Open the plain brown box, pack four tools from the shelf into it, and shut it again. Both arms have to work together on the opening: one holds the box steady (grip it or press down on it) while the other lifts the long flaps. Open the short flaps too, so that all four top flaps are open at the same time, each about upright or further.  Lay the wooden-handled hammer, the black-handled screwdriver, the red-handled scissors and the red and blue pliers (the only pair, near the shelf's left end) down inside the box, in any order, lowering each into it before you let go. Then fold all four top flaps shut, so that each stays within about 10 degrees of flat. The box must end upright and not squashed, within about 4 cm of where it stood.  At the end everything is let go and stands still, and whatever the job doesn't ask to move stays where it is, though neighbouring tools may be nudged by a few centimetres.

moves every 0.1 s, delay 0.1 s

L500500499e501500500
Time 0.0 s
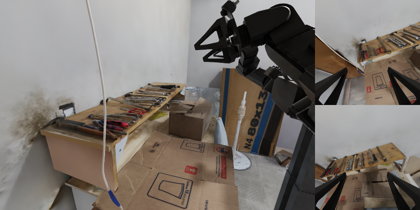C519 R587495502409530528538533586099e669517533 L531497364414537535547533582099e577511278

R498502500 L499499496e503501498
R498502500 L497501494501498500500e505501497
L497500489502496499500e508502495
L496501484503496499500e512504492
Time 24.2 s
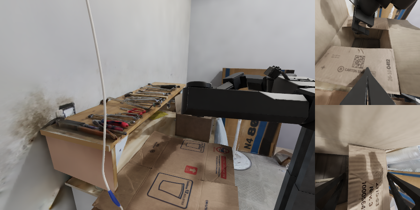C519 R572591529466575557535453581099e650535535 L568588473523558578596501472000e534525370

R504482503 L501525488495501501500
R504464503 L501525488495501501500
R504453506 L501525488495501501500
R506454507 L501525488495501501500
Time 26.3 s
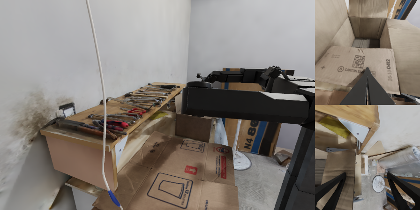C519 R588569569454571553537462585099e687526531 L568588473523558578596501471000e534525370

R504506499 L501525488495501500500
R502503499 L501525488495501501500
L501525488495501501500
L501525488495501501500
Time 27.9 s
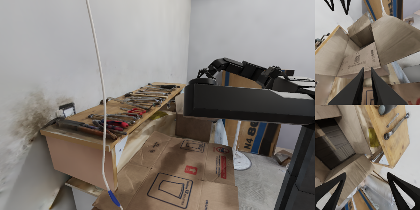C519 R583551541444579522452446570099e685523531 L574581456518542589576551461017e533521356

R482488479510474504500 L528504471518512519509
R484494478509473503500 L527502473518513521513
R484495477509473503500 L528501474518514521509e499533475
R483496476509473503500 L524504479515511518512e500539474
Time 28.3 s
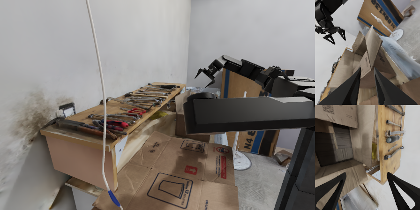C519 R578549531436576508432438538099e682522532 L584580448525523594545583467032e532530351

R484498475510472502500 L519501485515508514508
R484501471509471503500 L520498497513508513506
R484502465508470503500 L518500505509506510500e501525504
R486509462507470502500 L520504515506504506500e502530514
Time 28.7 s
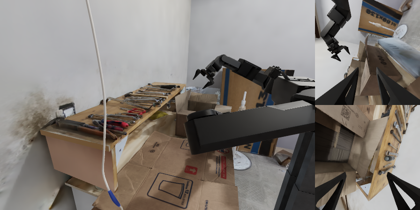C519 R573550524433574490426433499099e676522533 L593582443534513593518596480043e532542347

R484512461507469503500 L516503525505502502500
R486520460505469502500 L516503529504502503500
R487528460504469501500 L513504530503501503500
R487533462503469500500 L509504517502501502479
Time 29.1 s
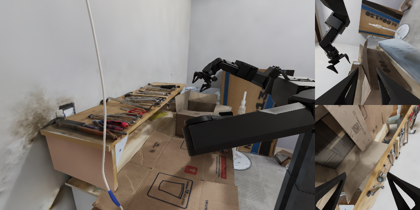C519 R567555511438572468438430464099e671523534 L599583453536511593515597482043e532549356

R488534462502469500500 L503502507502500501479e502512502
R486534464502471500500 L499501500502500501465e501511493
R486534466502473500500 L498500499502499501479
R483534471502481500500 L497501498502499502492
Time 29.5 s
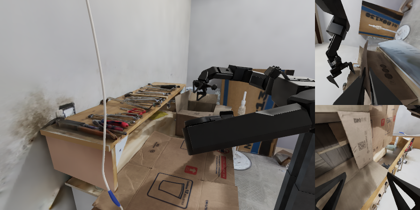C519 R564568496456572446461431439099e661525535 L602583457537510592516597483006e533552361

R484536474501488500500 L497503497
R485536475501494500500 L497502498
R485536475 L497502498
R488528477 L498501499
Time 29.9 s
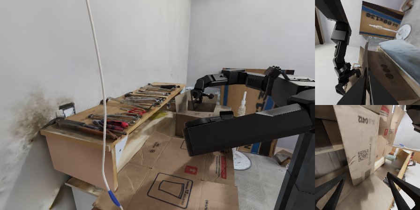C519 R559582487463572441470431434099e649528535 L601583456537509592514598484003e533553360

R490522478 L498501499
R493510487
R496503491
R497481498
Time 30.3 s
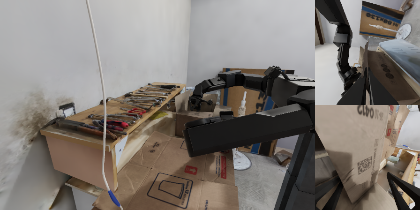C519 R556589481465573441470432434099e643531534 L601583456537509592514598485003e533553360

R498464499
R494450496501498503500
R492446492501498504500
R491451482501498503500
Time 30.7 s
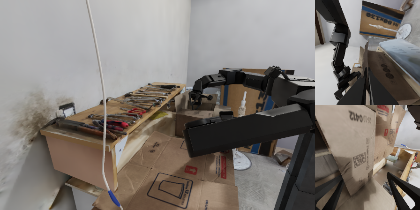C519 R556582482466574441467432434099e644527534 L601583456537509592514598485003e533553359

R488453474501497503500
R485459462501495504500
R483465457501496504500
R483476454501496503500
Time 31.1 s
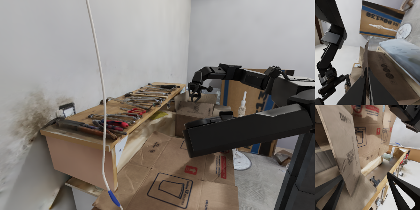C519 R552565475465573442466432435099e639520532 L601583456537509593514598485003e533553359

R482482452501496503500
R483492451500496503500
R483500452499496503500
R485512456498496502500
